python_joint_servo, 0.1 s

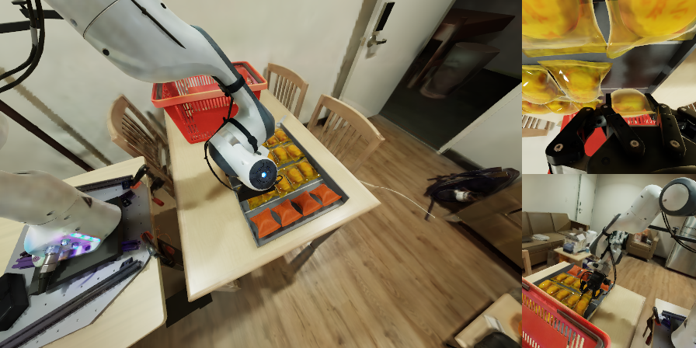R joints -4 34 -13 -122 66 119 -152, 510 6 62, 6 72 -69, -100 10 1, 52. Camera 385 -421 575, 29 53 -80, 88 -48 -1
arm.servo_j([-0.066, 0.591, -0.223, -2.129, 1.153, 2.083, -2.645])
arm.gripper.move(0.052)

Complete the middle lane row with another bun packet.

arm.servo_j([-0.065, 0.587, -0.223, -2.132, 1.156, 2.089, -2.651])
arm.gripper.move(0.062)
